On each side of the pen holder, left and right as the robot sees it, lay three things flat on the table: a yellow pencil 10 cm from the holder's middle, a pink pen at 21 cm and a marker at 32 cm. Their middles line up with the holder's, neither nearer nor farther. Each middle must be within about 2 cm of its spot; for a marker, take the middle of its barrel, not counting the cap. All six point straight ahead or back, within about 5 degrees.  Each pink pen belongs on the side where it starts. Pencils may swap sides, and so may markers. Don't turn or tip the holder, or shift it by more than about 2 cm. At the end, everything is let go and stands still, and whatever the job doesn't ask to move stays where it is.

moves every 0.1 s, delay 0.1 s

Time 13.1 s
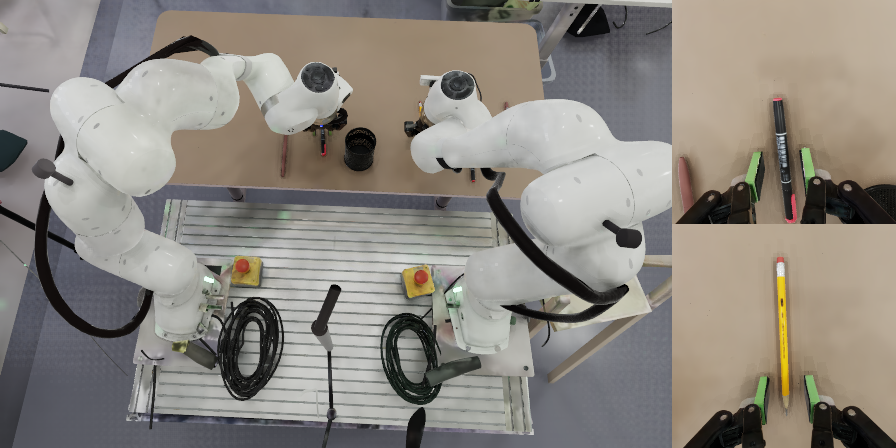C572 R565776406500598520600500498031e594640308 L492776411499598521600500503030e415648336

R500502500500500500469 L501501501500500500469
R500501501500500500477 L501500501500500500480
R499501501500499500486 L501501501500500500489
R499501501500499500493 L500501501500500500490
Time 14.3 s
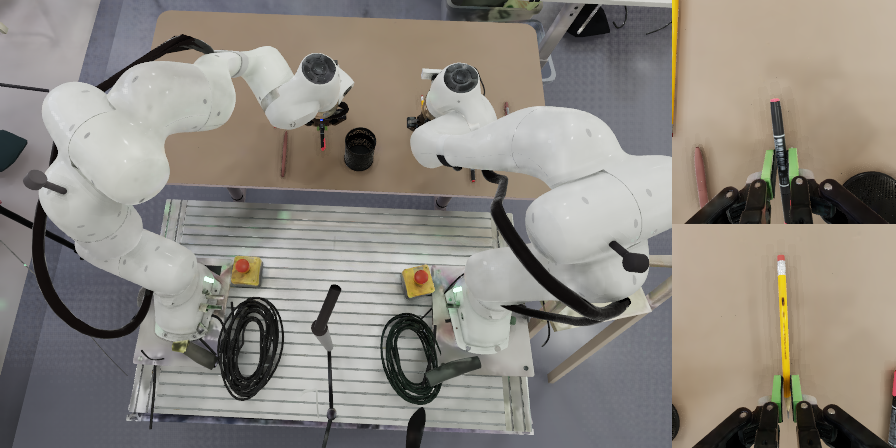C572 R565769406500598521600500498006e595639302 L493769411499598521600501503010e414646332

hold
hold
R498498495 L493498497
R497497490 L485497495
R495495482 L474495491
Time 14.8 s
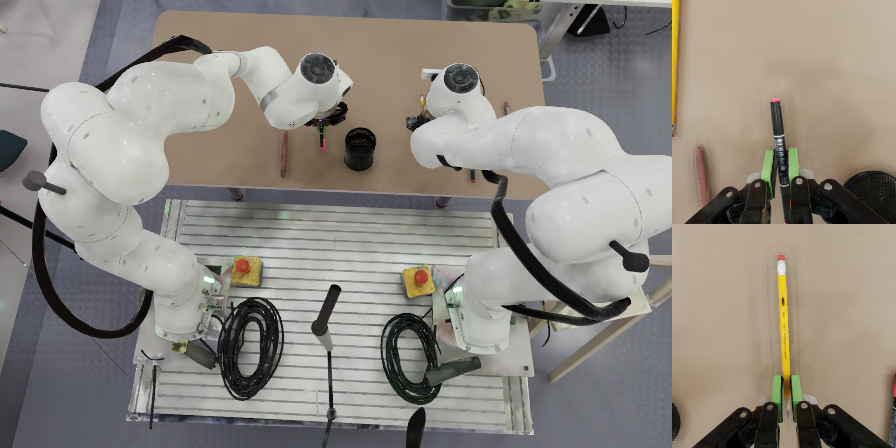C572 R564768404500598521600501499006e595639300 L490768411499598520600501503010e413645329

R494494479500501499494 L468495489500502499490
R494495482 L472496490
R493496482 L472497491
R492497481500502500494 L471498490500501500490
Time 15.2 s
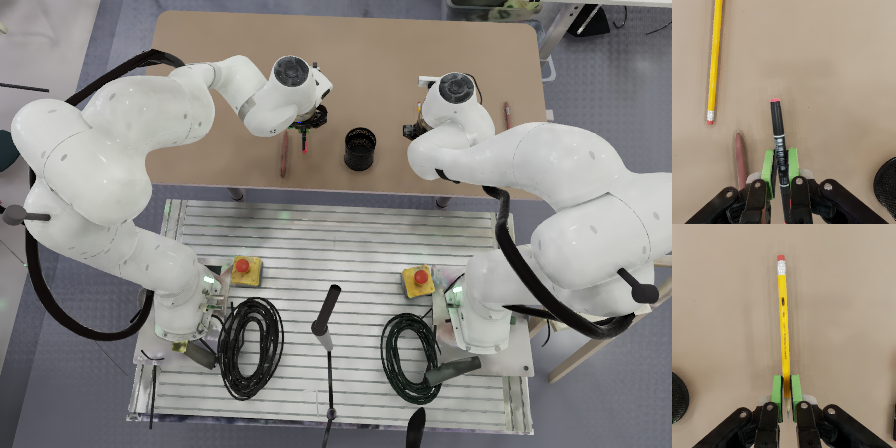C572 R561766397501598521600500498006e596639292 L478766407500598520600500501010e408642320

R491497481 L470497490
R489498482 L470498489500502500490
R489500482 L470500489
R488501483 L471501490500501499490
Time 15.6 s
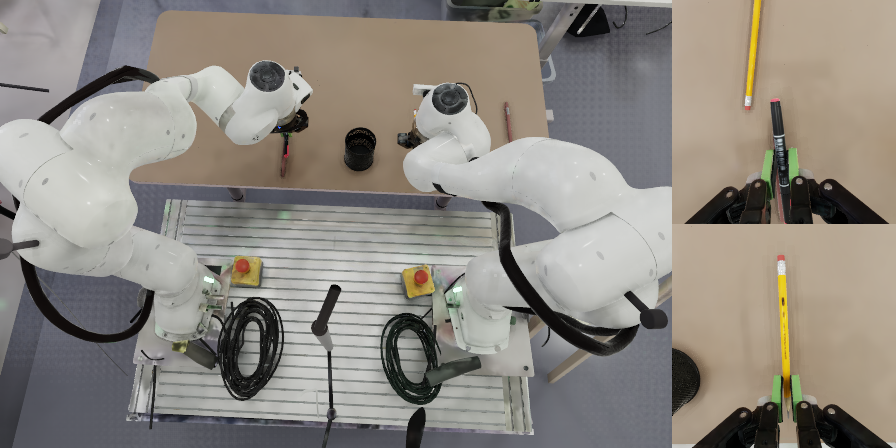C572 R556766390501598521600500497006e596640287 L465765404499598520600501499010e403641311

R488501484 L470501490501502499490
R486502485500502500494 L469502489
R486503485 L471503490
R486506486 L472506490500502499490
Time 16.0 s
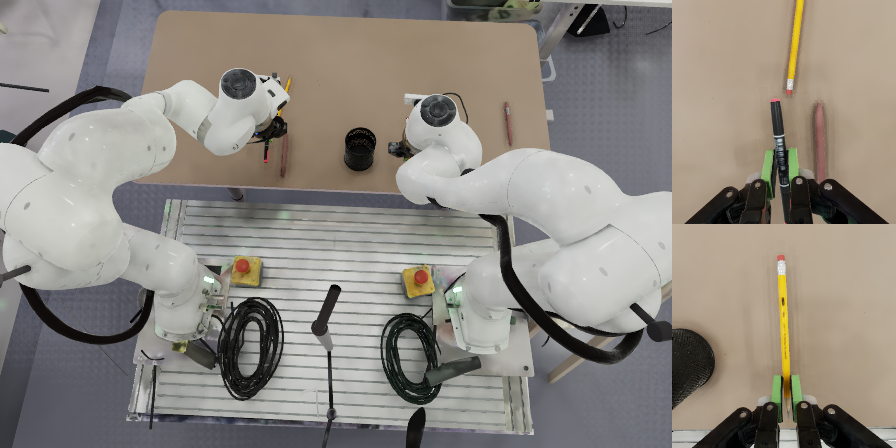C572 R549767384501598521600500496006e596640284 L450766400500598521600500497010e398641302

R487508488 L474509490
R486509490 L474509491
R492506494 L486504495
R495508497 L491505497500501500490
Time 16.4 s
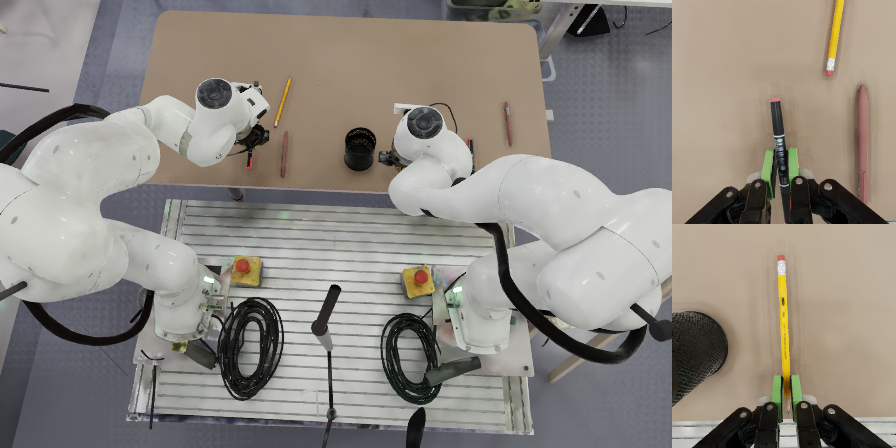C572 R545770380501598521600500495006e594640286 L442769397501598521600500496010e396641298

R495510497 L491509497
R493511497 L489511497
R497506499 L493507499
R500505500 L499506500
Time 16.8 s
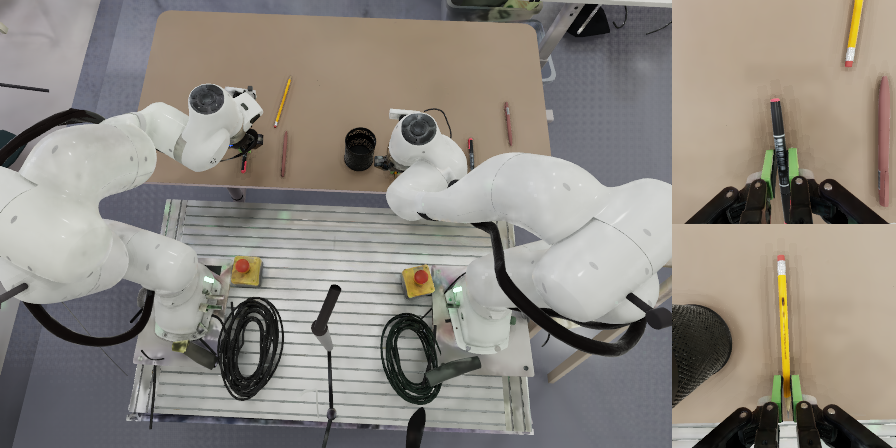C572 R543773379501598521600500495006e593640288 L439772396501598521600500495010e396641299

R500507500 L500507501
R500510500 L500509501
R500508501 L500507501
R501506501 L500505500
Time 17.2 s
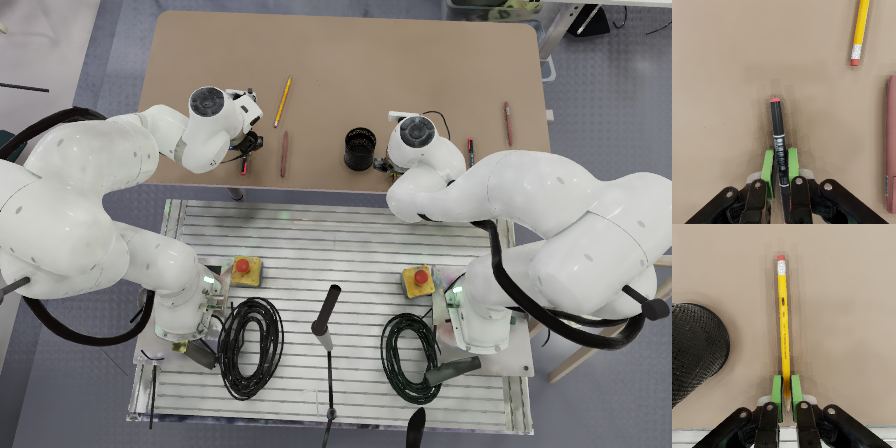C572 R543775379501598521600500495006e592640290 L439775396501598520600500495010e397641301

R500505501 L500505500
R500503500500501500521 L500505500500500500517
R500502500500501500521 L501505501500500500517
R500501500500500500520 L500503501500500500516
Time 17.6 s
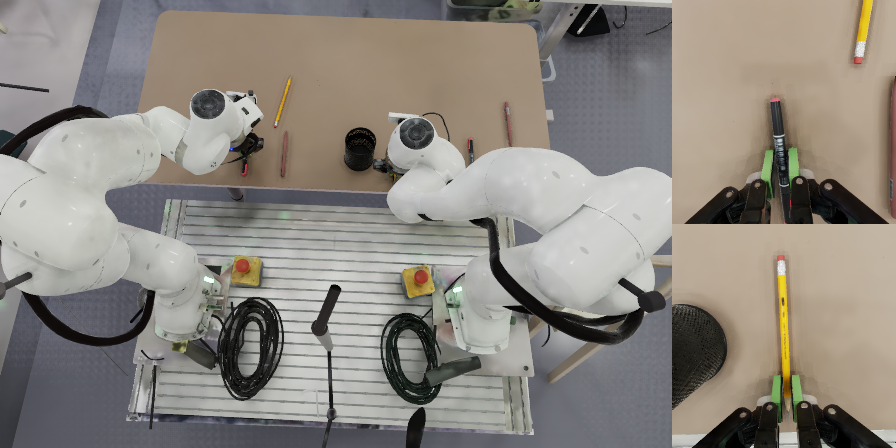C572 R543777379501598521600500495018e591640292 L439776396502598520600499495023e397641303

R500501500500500500512 L500502500500500501507
hold
hold
hold
